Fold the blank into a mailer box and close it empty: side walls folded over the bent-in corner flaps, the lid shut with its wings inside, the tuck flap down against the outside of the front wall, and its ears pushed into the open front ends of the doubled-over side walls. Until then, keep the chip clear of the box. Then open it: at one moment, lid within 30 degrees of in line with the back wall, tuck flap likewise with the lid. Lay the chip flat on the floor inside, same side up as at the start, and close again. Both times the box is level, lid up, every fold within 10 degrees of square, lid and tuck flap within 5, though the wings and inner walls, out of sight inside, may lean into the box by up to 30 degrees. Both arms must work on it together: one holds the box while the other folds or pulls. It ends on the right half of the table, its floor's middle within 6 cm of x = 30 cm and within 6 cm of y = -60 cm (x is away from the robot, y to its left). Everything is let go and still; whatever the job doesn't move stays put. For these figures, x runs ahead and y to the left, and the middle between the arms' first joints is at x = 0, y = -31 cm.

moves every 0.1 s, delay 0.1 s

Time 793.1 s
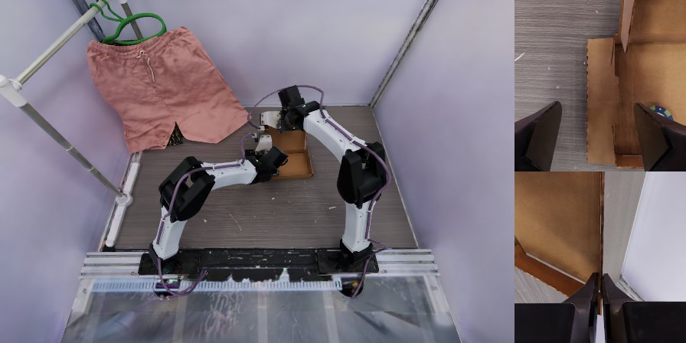C560 R538673407495579561493439579001 L504704376491562578600505508071

L508499505500501497500
L504500503
L502500501
hold
L499501499
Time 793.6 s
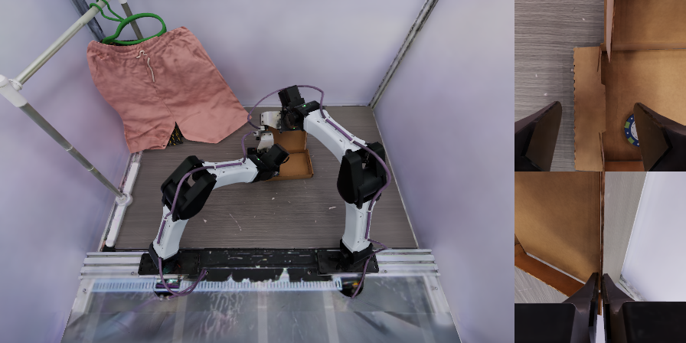C560 R538673407495579561493439579001 L506703377493562578600502507071

L498501499
L498501499
L498501499
L498501499
L498501499
hold
hold
L498501499
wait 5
L500505499501499500500
L501508499502498500500
L501513499
L501518498502498500500
L500516498502498501500
L501511499502498501500
L503505500502498500500
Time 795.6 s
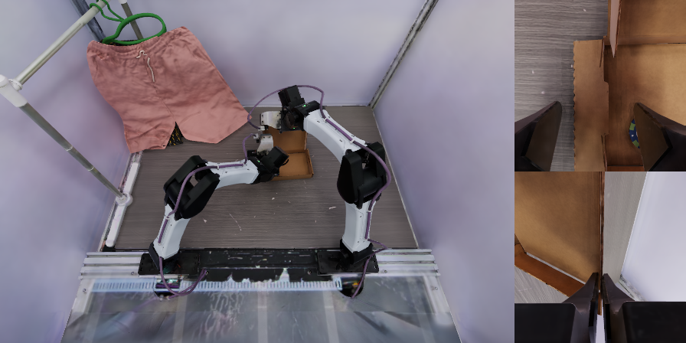C560 R538673407495579561493439579001 L505708377492564577600503508071

L506501500503498500500
L508500501503498500500
L510499501503499500500
L512496501503499499500
L512494500503499500500
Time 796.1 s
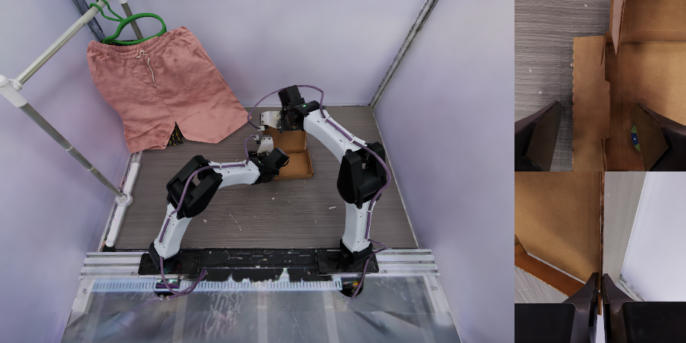C560 R538673407495579561493439579001 L505710377491564577600504509071

L512493500
L512492500
L512492500
L510493500
L508494499503500500500
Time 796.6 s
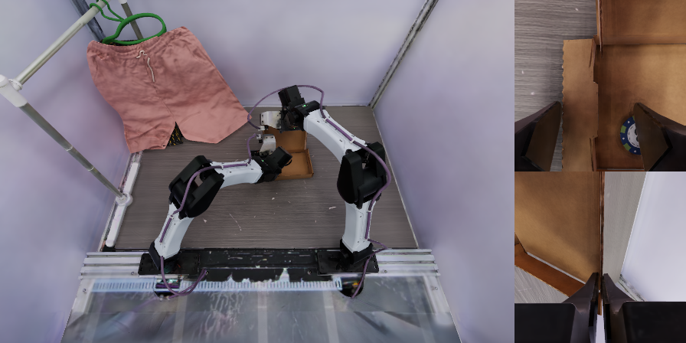C560 R538673407495579561493439579001 L508708378491563577600503509071

L506496499
L506496499
L506496499
L506496499
L505497499
L504497500
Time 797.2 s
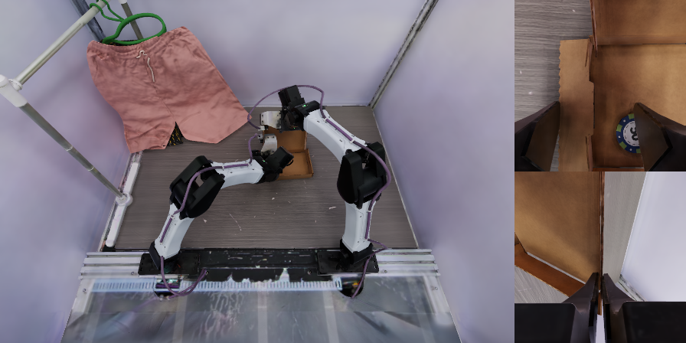C560 R538673407495579561493439579001 L509708377491562578600504509071

L503498501
L502498502
L502499502
L502499502
L502499501
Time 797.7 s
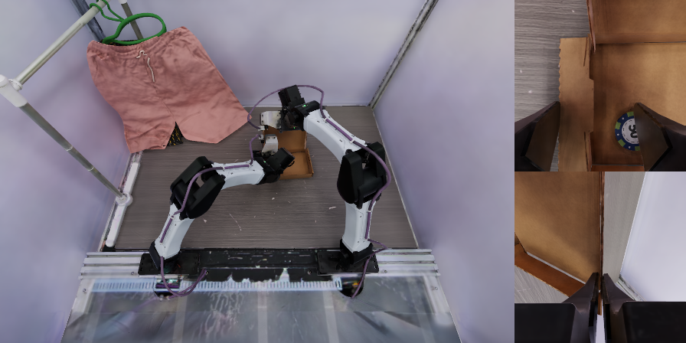C560 R538673407495579561493438578001 L509707377490561578599504509071

L502499501
L502499501
L502499501
hold
hold
